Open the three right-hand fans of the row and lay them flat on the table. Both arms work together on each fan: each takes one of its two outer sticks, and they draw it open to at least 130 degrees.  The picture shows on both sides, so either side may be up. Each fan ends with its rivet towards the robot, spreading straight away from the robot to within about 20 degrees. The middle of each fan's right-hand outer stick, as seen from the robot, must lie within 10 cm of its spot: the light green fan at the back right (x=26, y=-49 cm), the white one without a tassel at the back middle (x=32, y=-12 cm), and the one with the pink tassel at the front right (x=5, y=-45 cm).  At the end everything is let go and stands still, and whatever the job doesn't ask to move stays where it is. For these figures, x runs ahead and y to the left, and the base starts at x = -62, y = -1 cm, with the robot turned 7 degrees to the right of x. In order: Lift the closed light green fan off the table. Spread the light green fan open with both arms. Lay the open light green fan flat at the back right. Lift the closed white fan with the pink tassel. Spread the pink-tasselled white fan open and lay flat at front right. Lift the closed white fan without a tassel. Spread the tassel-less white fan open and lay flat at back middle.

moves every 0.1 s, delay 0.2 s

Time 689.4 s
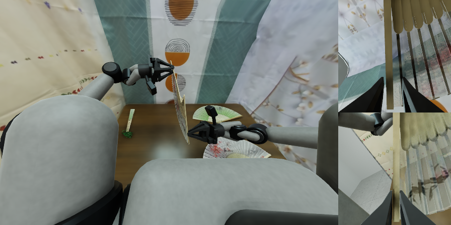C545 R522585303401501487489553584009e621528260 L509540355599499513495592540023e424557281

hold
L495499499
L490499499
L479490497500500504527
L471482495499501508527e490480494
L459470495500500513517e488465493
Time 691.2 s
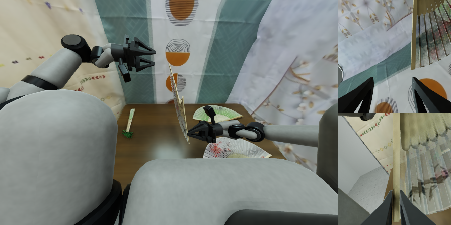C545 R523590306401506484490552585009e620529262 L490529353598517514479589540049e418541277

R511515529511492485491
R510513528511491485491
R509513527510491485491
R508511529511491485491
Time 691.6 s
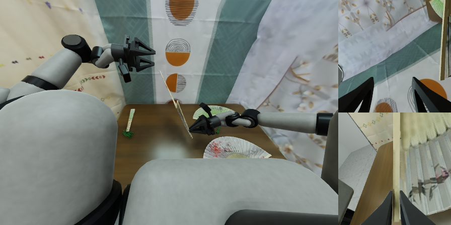C545 R528598316407530477491542590009e619531268 L490529352598517514479589540049e418541277

R507509529511491485491
R507507529510492484491
R506506529510492484491
R504504529511491485491
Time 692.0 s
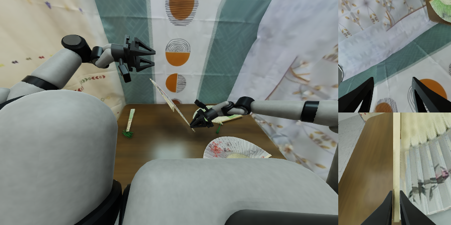C545 R533605328421555472488531594009e615531276 L490529352598517514479589540049e418541277

R503504529511491485491
R502503528510492485491
R502502528510492485491
R500500527511491485491
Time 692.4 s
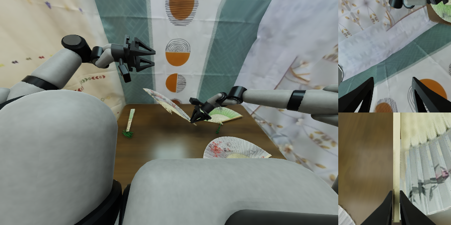C545 R535608337436572473484522596009e611530282 L490529352598517514479589540049e418541277

R499499527511492484491
R496499525510492484491
R496499523510491485491
R494501521509491485491
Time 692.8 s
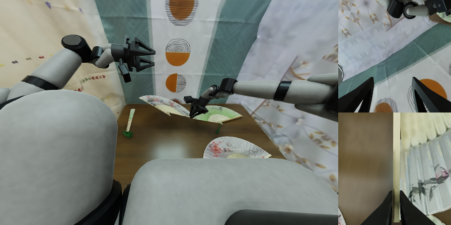C545 R536609348456588479477512597009e605529289 L490529352598517514479589540049e418541277

R494500521509492484491
R491501521510492484491
R488502521510491484491
R489516516506495490491
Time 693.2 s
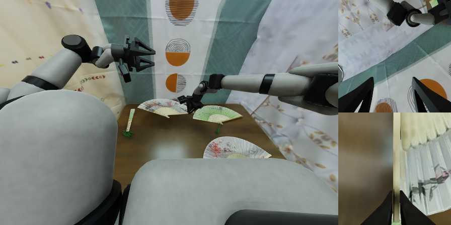C545 R535610357481598490467504594009e596528296 L490529352598517514479589540049e418541277

R489528511502498496491
R493537508
R496528504
R494520501
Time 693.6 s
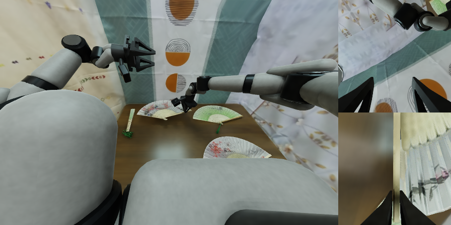C545 R532616363491599495463502593009e589530301 L490529352598517514479589540049e418541277

R495518501
R496517501
R499515499
R498507500
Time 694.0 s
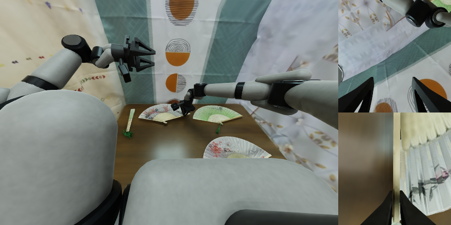C545 R531627364491599494464503593009e586536303 L490529352598517514479589540049e418541277

R497504501
R498502501501499500515
R499501501501499500515
R499500501501499501514
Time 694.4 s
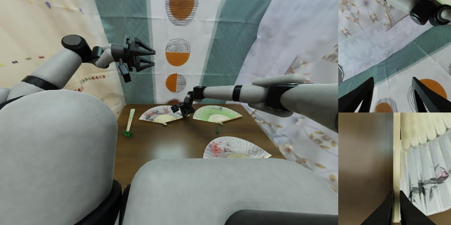C545 R531629364491599494464502593010e586538303 L490529352598517514479589540049e418541277

R499500500
hold
hold
hold
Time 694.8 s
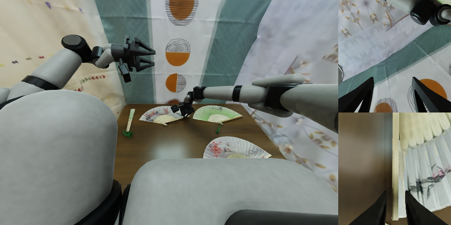C545 R531629364491599495463502593023e586538303 L490529352598517514479589540049e418541277

R499492500
R500483500
R500470498
R501459498
R504449494
R507443491
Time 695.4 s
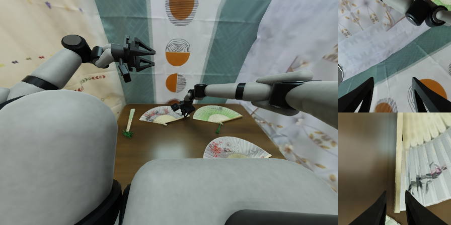C545 R531621363491599494462502592023e588533301 L490529352598517514479589540049e418541277

R508440488
R509441487
R509442485
R509441484
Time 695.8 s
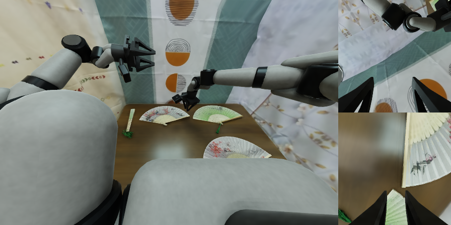C545 R533600357491599494462502592023e593520295 L490529352598517514479589540049e418541277

R507450488
R506460491e508483485
R503479494e505493493
R502493496
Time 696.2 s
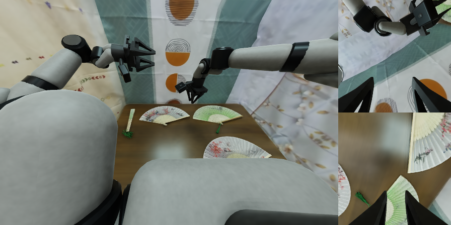C545 R535581352491599496462501593023e597511289 L490529352598517514479589540049e418541277

R500499498
R500499498
R500498498
hold
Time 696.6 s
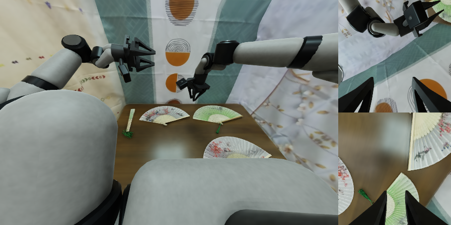C545 R536579352491599496462500593023e599510287 L490529352598517514479589540049e418541277

hold
hold
hold
hold
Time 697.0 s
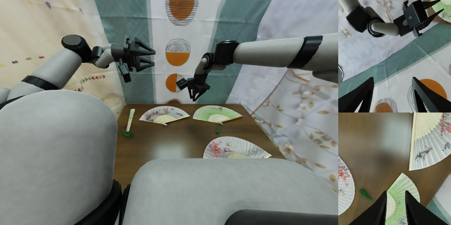C545 R536579351491599495463501593023e599510287 L490529352598517514479589540049e418541277

hold
hold
hold
hold
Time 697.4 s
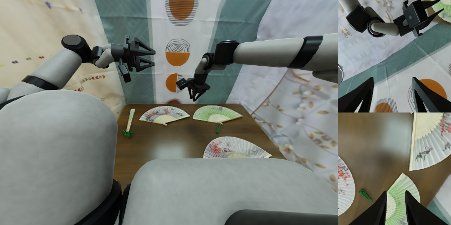C545 R536579351491599495463501593023e599510287 L490529352598517514479589540049e418541277

hold
hold
hold
hold
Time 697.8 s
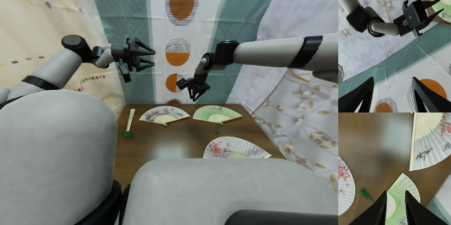C545 R536579351491599495463501593023e599510287 L490529352598517514479589540049e418541277

hold
hold
hold
hold
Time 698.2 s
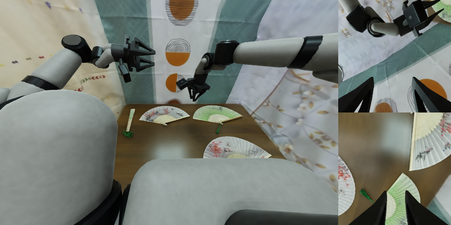C545 R536579351491599495463501593023e599510287 L490529352598517514479589540049e418541277

done
